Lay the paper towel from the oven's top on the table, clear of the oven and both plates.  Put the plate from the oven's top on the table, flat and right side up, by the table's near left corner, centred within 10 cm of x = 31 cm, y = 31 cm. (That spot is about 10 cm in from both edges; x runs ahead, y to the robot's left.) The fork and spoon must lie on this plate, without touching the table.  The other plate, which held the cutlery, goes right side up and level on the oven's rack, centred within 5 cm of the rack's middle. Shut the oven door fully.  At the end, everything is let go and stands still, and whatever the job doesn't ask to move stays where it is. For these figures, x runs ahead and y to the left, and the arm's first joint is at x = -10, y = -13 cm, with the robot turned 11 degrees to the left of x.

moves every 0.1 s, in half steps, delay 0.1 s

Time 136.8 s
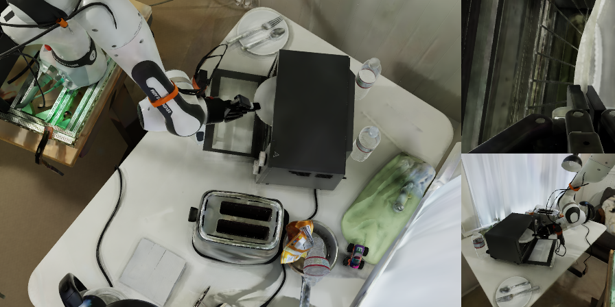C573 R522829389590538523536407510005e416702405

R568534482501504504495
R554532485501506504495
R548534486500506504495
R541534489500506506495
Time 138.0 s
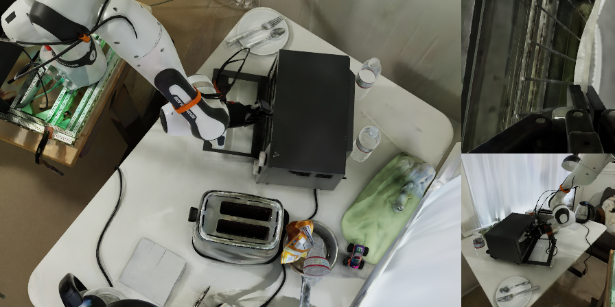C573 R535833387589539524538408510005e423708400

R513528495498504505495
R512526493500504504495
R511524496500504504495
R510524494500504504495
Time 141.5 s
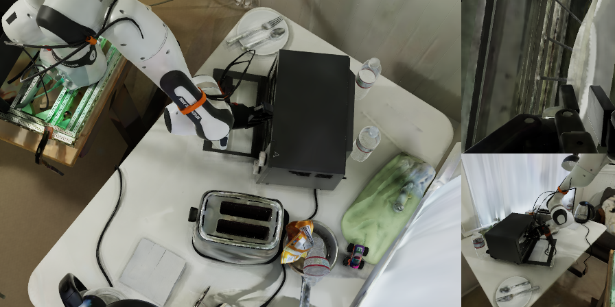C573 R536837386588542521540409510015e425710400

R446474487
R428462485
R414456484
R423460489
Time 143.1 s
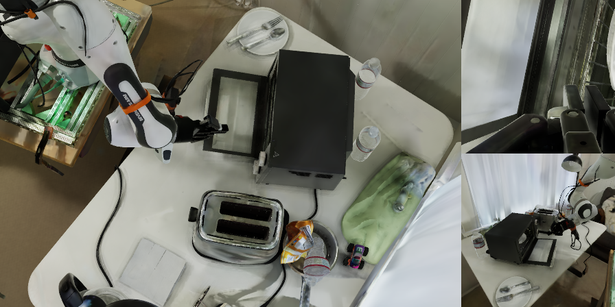C573 R495833373584551520549414514010e407697407

R426516479502496510493
R415520475502496512495
R432514479504498509500
R432520479504498509500
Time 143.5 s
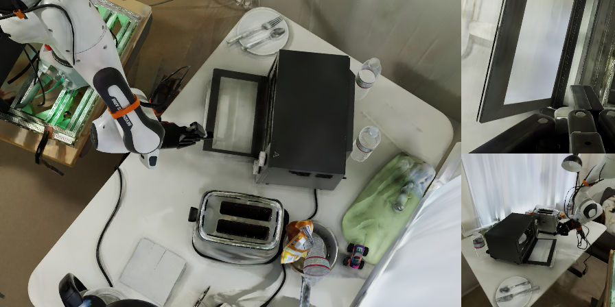C573 R485836369581556520553417516003e404697406

R430528480502496512500
R431530482502496512490
R434548480502496510496
R441568480504496509497
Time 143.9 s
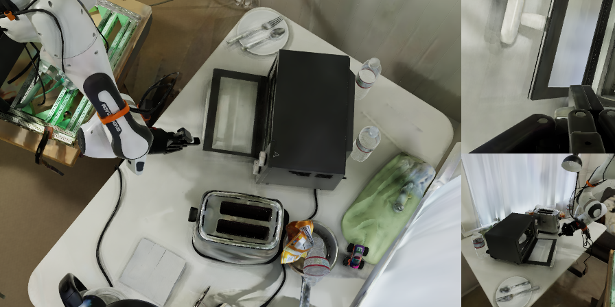C573 R475839366578559519557419517001e403697405

R457588484503496507500
R472604487502494506500
R491596488501494502500
R506586487
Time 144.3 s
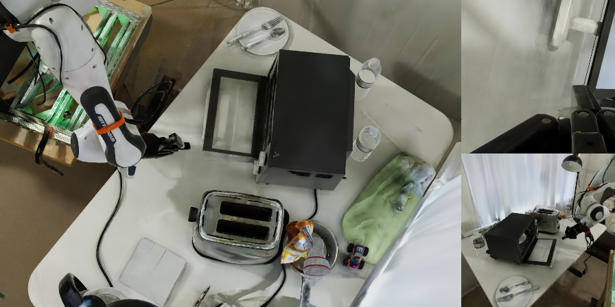C573 R469847365576562520560421516000e404700399

R519564488
R529544491
R537528496
R545520500
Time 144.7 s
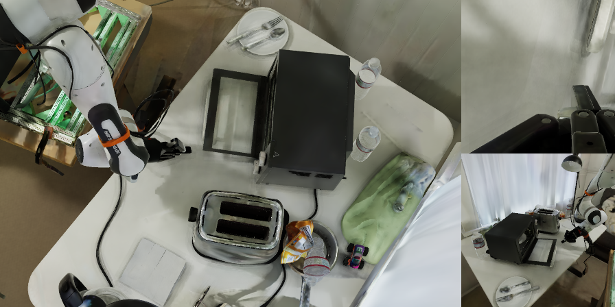C573 R469855365576562521560421516000e408705393

R546518503
R545518504
R537522503
R525524499
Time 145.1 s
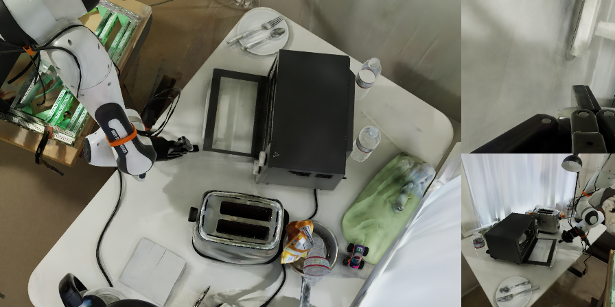C573 R475854366577560521558420516000e409705393

R520524497
R520524497
R523524498
R525524499
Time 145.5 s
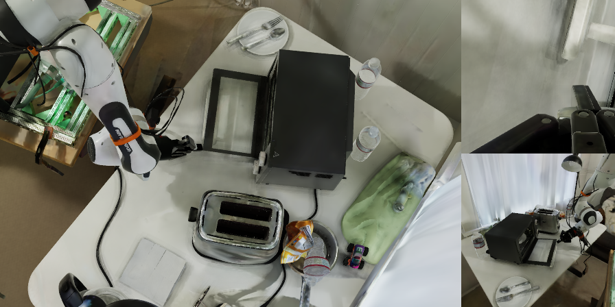C573 R478854367577560521557420516000e411706393

R523524500
R520522497
R518520495
R515518494
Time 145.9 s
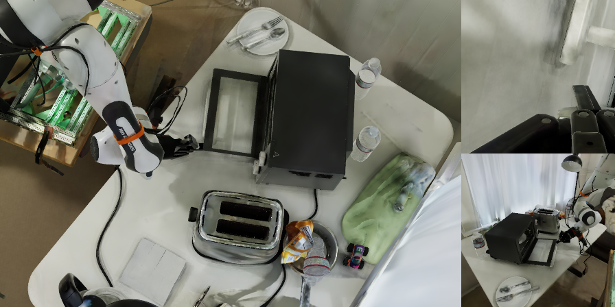C573 R479855367577560521558420517000e411706393

R515518494
R515518494
R513516495
R509512495
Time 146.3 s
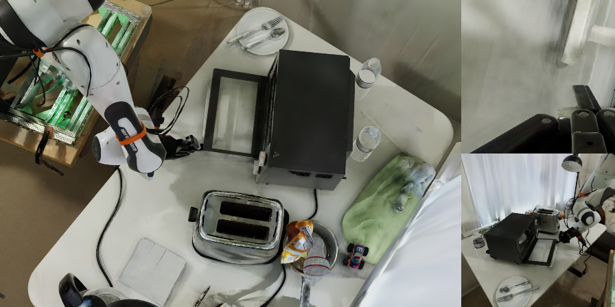C573 R480856367576561521559421517000e412707392

R503508497
R499504496
R496502500
R494500500
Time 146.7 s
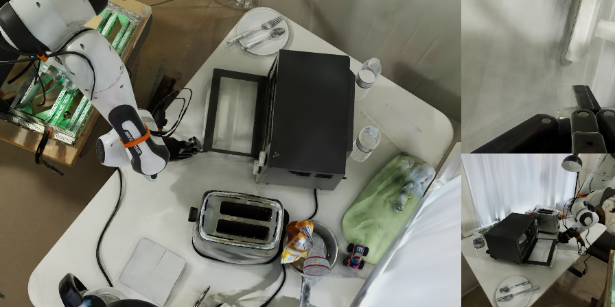C573 R482857366576561521559421517000e413708391

R494498502
R494498502
R494498502
R494498502
R494498502
R494498502
R496496501
R496496501
R497496499
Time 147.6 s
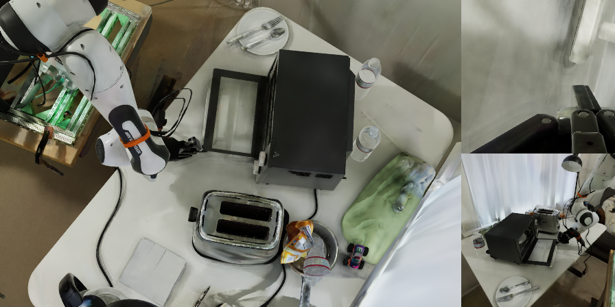C573 R481858367576562521559421517000e413708391

R497496499
R499496498
R500496500
R500496500
R500496500
R503474501505500490500
R503452501507500478500
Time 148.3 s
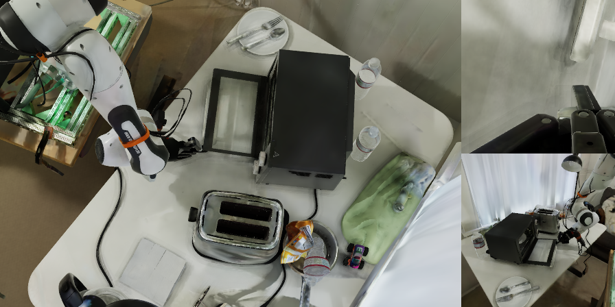C573 R481857366576561521559421517000e413708391

R511424502509500469500
R517400500511498461500
R536384499506498470500
R549374500502496482500
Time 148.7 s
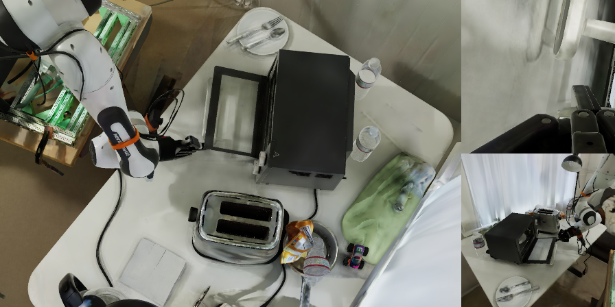C573 R482849366583551522549414512000e410706392

R570374503499496498500
R587374509497496508500
R597394512496496517500
R599414513493494520500
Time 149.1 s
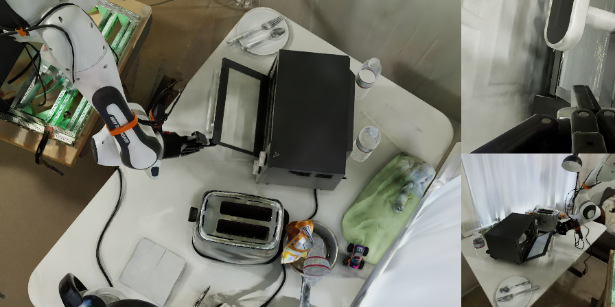C573 R490834365585549522547413512000e406700401

R589438513494494517500
R593458507496494517500
R597472501496496517500
R587482498497496514500
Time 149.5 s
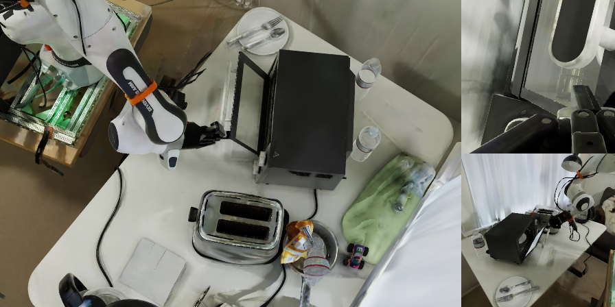C573 R502824366579557521555418515000e406696410

R591490497497496510500
R591496497500496506500
R573506495
R569514495
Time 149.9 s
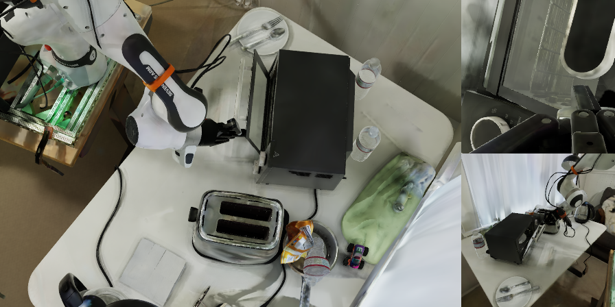C573 R511820366577561520559421516000e408696412

R564520494
R562522495
R561520496
R556520495
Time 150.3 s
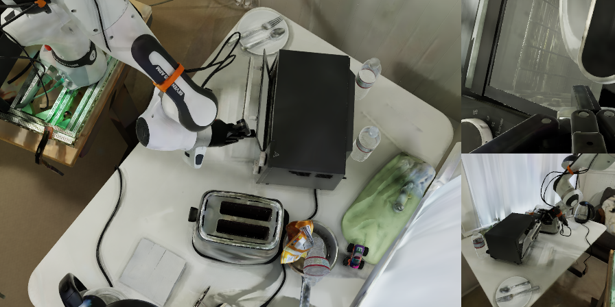C573 R517820365577561520559421516000e410698410

R550520496
R546520497
R542520497
R542520497
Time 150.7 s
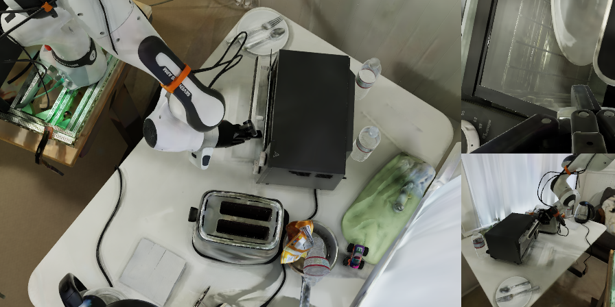C573 R521820365577561521559420516000e413699408

R540520497
R540520497
R540520499
R536520499
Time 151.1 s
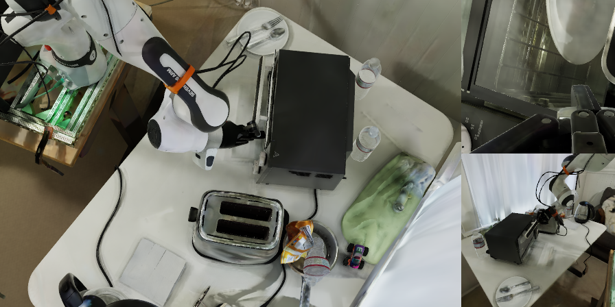C573 R523820364577561521559420516000e414700407

R532520498
R526518501
R523518500
R522518500
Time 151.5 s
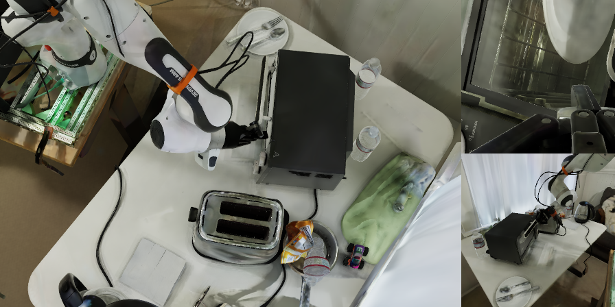C573 R525820364577561521558420516000e415700407

R522518500
R520518501
R515514501
R511508500
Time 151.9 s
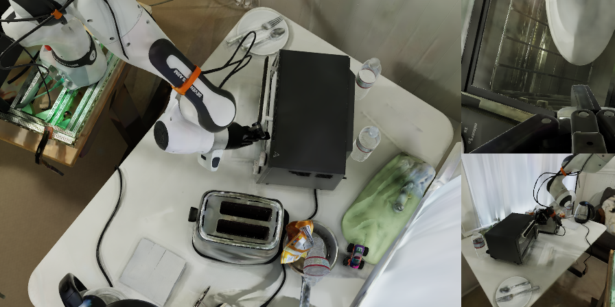C573 R526822364576562521559421516000e416701406

R500500500
R500500500
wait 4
R471494503
R440490506
R435490508
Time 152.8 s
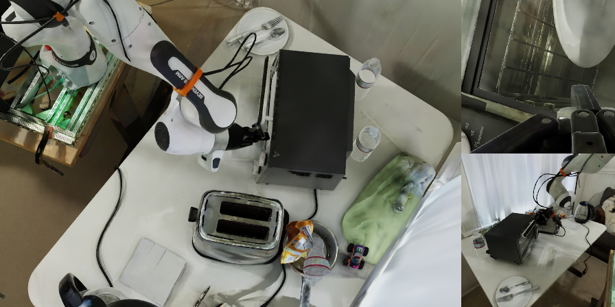C573 R526824364575562522560422516000e416702406

R412474511499500498530
R405458515499498498530
R402448519499498496528
R387434524499496496540
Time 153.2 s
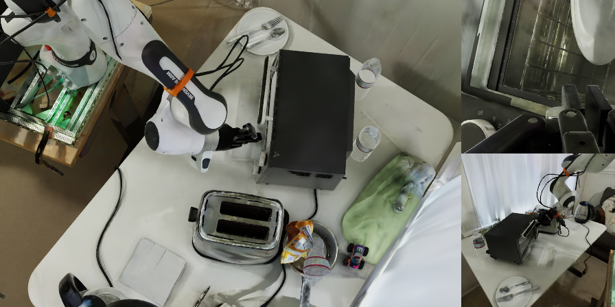C573 R518823363575563521561423515016e413699408

R372424528500496496540
R393436529501496497539
R420452527501498497530
R449468528503498497520
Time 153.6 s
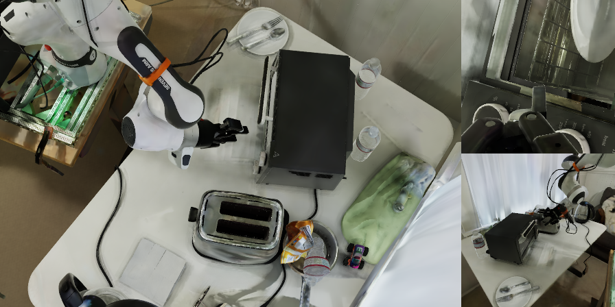C573 R507816364575563520561422517054e405694414

R465482526504498499511
R472490522
R475492518
R477490513
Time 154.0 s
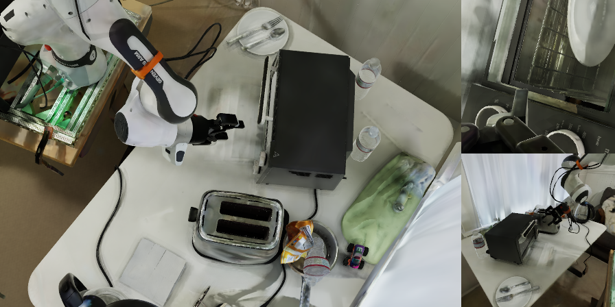C573 R504814366575563521560422517070e402693418

R483490506
R490490502
R496494500
hold
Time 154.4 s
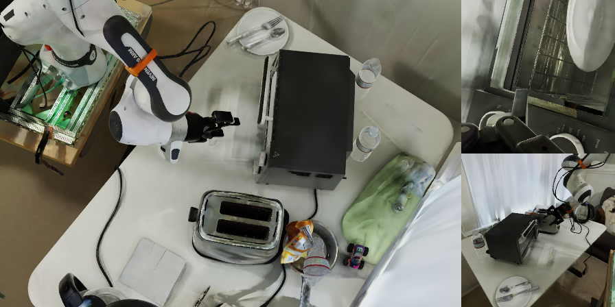C573 R501813367575562522560422517070e400692420

hold
R504504499
R504504499
R504504499
R504504499
R504504499
R504504499
R504504499
R504504499
R504504499
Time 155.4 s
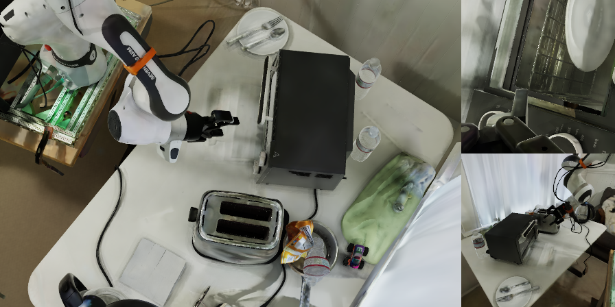C573 R501813367575562522560422516070e399692420

R504502499
R506500498
R505498496
R506498498
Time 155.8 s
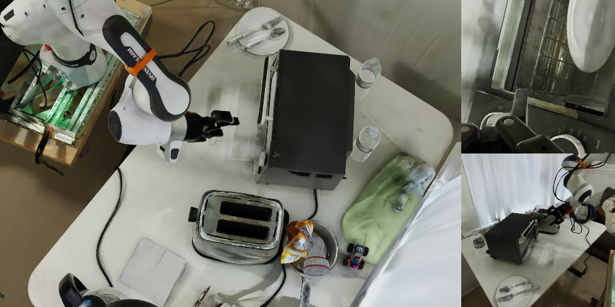C573 R501813367575562522560422516070e400692420

R504500499
hold
hold
hold
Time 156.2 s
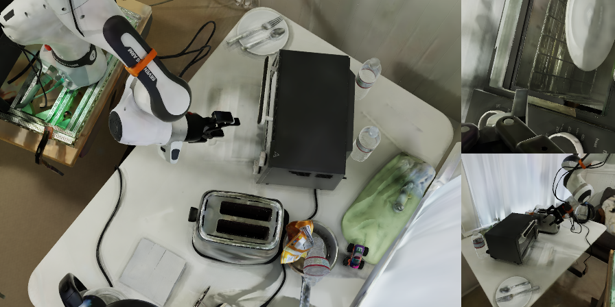C573 R501813367575562522560422516070e400692419

hold
hold
hold
hold
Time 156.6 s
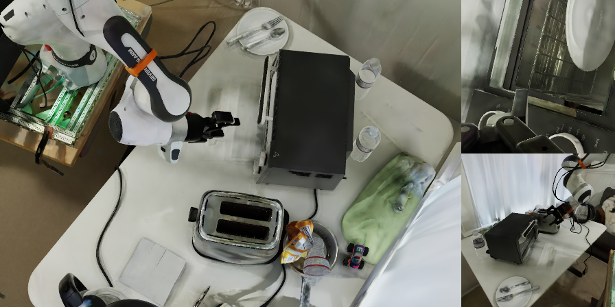C573 R501813367575562522560422516070e400692419

hold
hold
hold
hold
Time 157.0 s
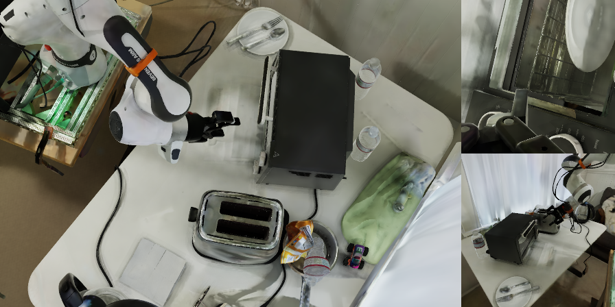C573 R501813367575562522560422516070e400692419

hold
hold
hold
hold
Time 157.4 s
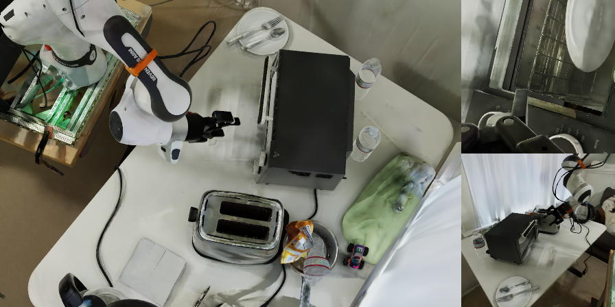C573 R501813367575562522560422516070e400692419

done
